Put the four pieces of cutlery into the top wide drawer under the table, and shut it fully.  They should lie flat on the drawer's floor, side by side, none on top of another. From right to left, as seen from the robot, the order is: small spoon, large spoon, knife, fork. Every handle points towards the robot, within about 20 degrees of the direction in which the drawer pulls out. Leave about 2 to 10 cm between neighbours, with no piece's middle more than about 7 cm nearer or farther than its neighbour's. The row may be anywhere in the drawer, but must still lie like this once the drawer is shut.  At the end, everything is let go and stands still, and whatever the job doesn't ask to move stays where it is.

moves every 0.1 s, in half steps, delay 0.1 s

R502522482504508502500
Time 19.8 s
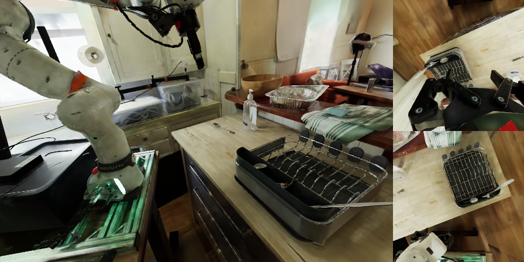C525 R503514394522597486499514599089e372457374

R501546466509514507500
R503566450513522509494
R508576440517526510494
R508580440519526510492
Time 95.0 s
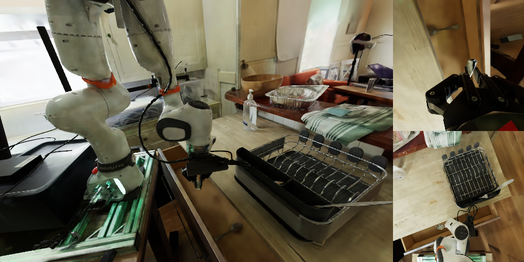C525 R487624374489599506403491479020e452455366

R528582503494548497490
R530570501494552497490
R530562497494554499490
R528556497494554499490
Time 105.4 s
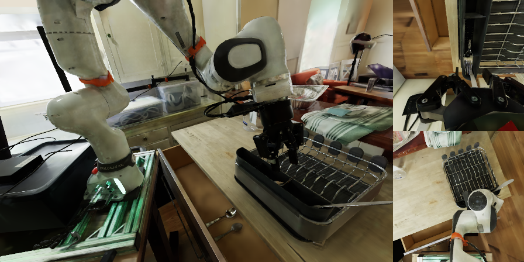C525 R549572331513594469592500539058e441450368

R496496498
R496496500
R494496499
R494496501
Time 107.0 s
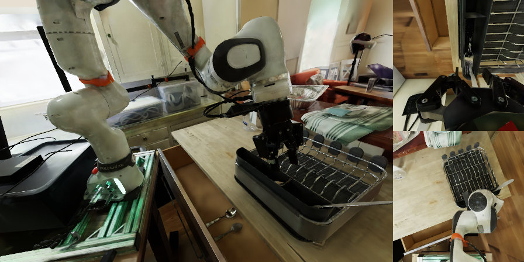C525 R549572331513594468592500539058e441450368

hold
R502516496
R502530496
R503534494
R507540495
R511540493
R513538493
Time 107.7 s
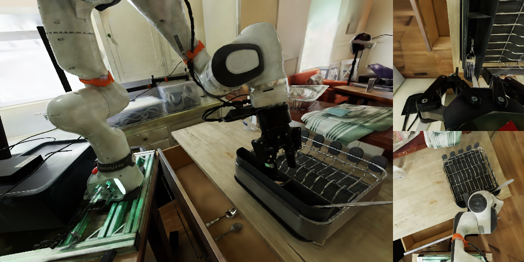C525 R548575330513594468592501540058e441450367

R513532495
R513528495
R515526493
R515528493
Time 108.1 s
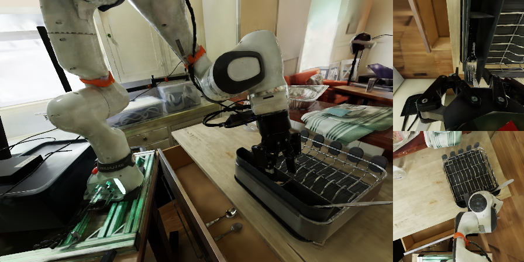C525 R548578330513594468592501540058e444451366

R515530491
R515524493
R515520495
R517514496
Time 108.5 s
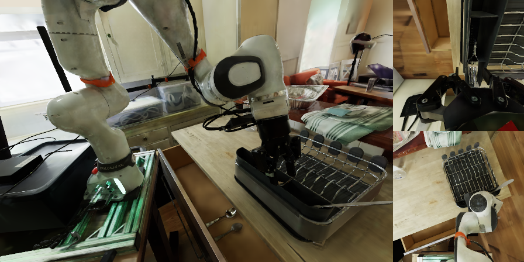C525 R548581329513594468592501540058e445452365

R517510496
R517510496
R517510496
R517508496
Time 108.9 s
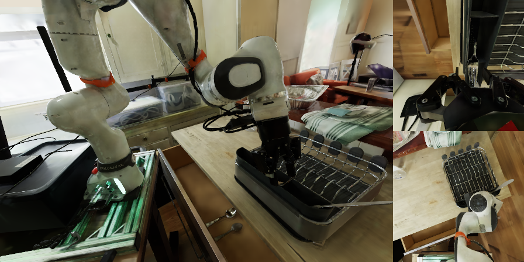C525 R548581329513594469592500540058e446452365

R512508497
R508504497
R504502498
hold
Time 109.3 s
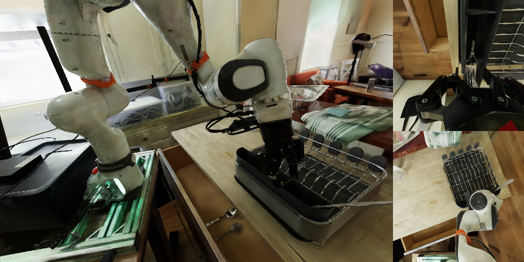C525 R550582329513594469592500539058e447453365

hold
R498496502
R496498502
R496498502
R496498502
R496498502
R496498502
R496498502
R496498502
R496498502
R496498502
R496498502
R496498502
R496498502
R496498502502500500460
R496498502502500500460
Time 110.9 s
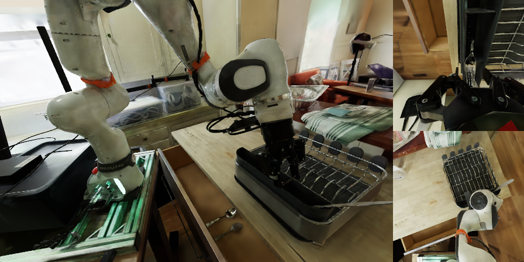C525 R550582328513594468592500539057e448453364

R498500502502500500460
R498500500502500500460
R500502500502500500464
R500502500502500500473
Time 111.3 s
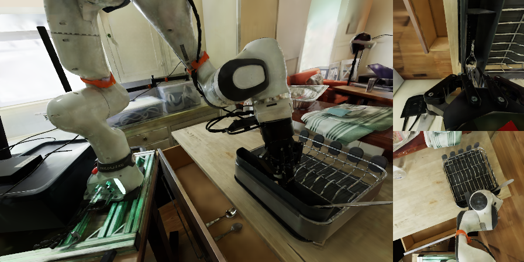C525 R550582329513594468592500539025e447453365

R500502500502502500477
R500502500502500500477
R500502500500500502477
hold
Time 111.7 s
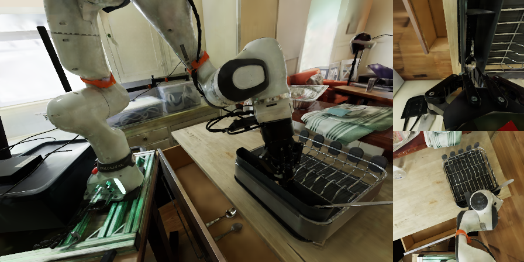C525 R550582329513594469592499538023e447453365

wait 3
R499476490
R500452482
R498408480
R496368478
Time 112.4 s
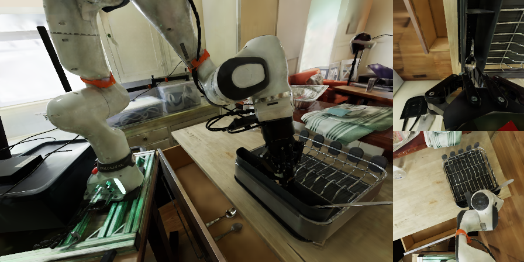C525 R550580328513594470592500539023e446452365

R496340483
R495326489
R496372496
R496422498
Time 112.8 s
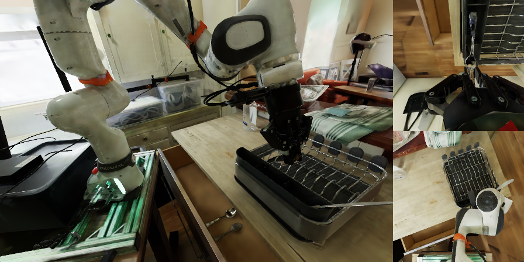C525 R549559326513594469592500539023e436449368

R500470498
R502496498
R504502498
R506502499
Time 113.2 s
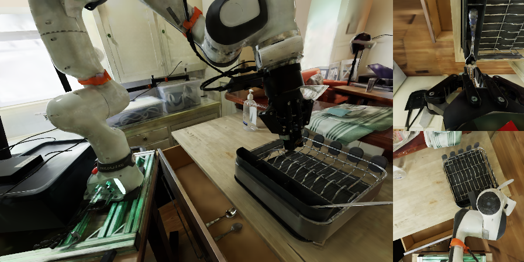C525 R549553326513594469592500539023e432447370

R506500499
R506500499
R506498499
R506496499
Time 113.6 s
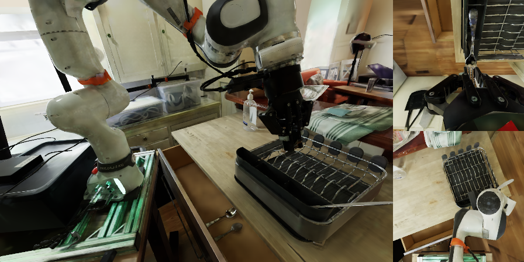C525 R548553326513594469592501539023e432447370

R506496499
R504498498
hold
hold
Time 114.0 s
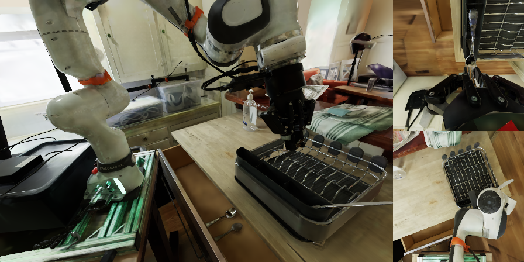C525 R549553325513594469592500539023e432447370

hold
hold
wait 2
R491508527510498503490
R484516557517498508490
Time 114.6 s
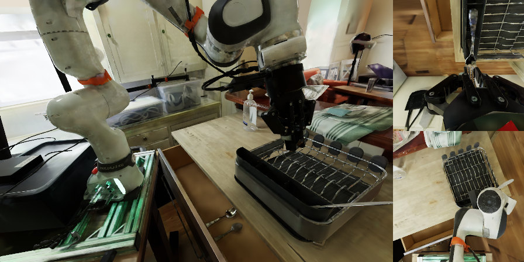C525 R549553326512594469592500539023e433448370

R478522580523494510490
R475526590525492513490
R473526592525492513490
R471526590525492513490
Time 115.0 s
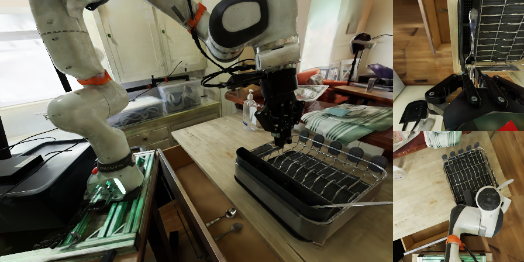C525 R547556337508598481592500539023e433448371

R469528589525492513490
R469530589527490513490
R467532589527492513490
R467534587527492513490
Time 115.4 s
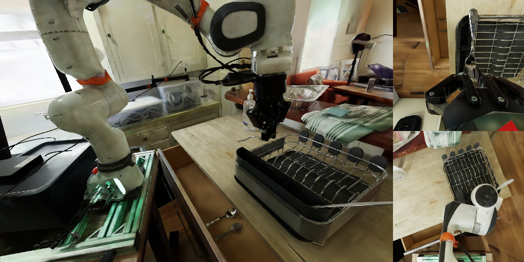C525 R544560351501600495591501542023e433448372

R467536587525492511490
R469538585523492510490
R468542583521494510490
R468544581519494510490
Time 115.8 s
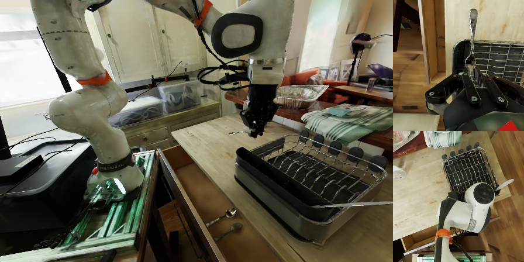C525 R541564365495599509589500546023e435448372

R468550579517496510490
R468552577515496508490
R471558573513496507490
R473560572512498505490
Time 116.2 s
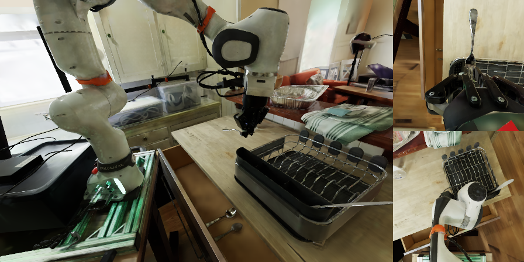C525 R537570378489598518588501547023e438449373

R475564568510498503490
R480570564506500501490
R480572562504500498490
R480574560504500498490
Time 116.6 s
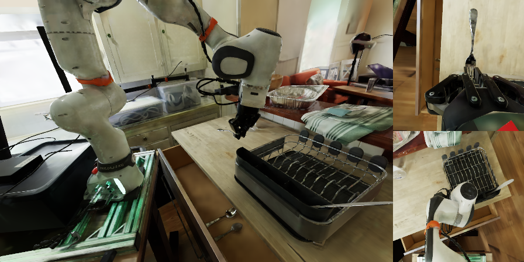C525 R533579390485596524587501549023e442450374

R480574560
R480574560502502498490
R480574560502504498490
R480574560502504498490
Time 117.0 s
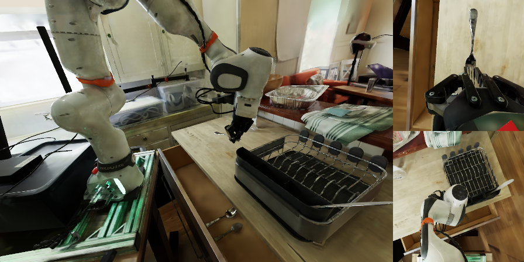C525 R531589400484595527587501550023e448453375

R480574560502504498490
R480574560502504500490
R482574561502506500490
R482574561502506500490
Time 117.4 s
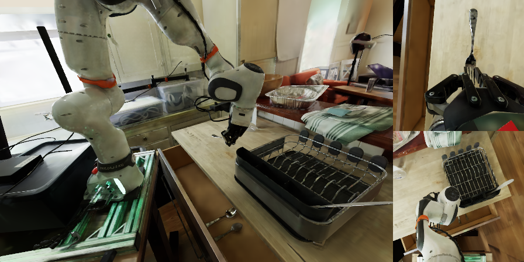C525 R528599410482594529586501551023e454456377

R484572561502506500490
R484572563502506500490
R488572557502506498490
R493572552502506498490
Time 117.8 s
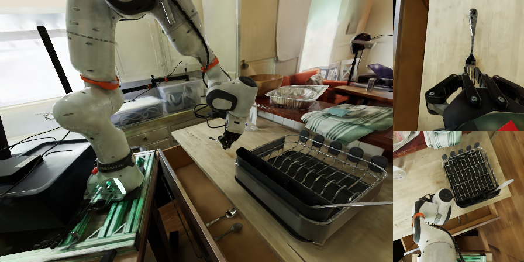C525 R524609420480593531586501551023e461460379

R501564532502506498490
R506556517500506498490
R510536505500506496521
R512520501500504496521
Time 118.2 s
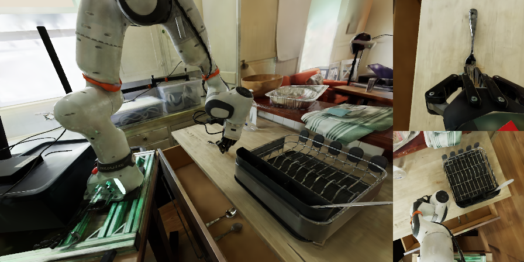C525 R522618425480592532587502550023e468465380

R510506501500504496521
R510500499500502496514
R508498499500502496505
R504498498
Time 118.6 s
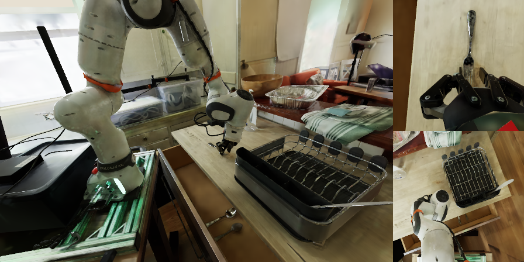C525 R523620426480592533587501549044e469467380

hold
hold
R498500496
R497502494
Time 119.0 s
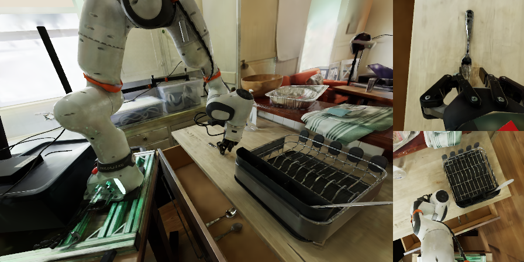C525 R524620426482593533587500549044e469467380

R494502495
R494502497
R484488521490502495500
R474476542481506490500
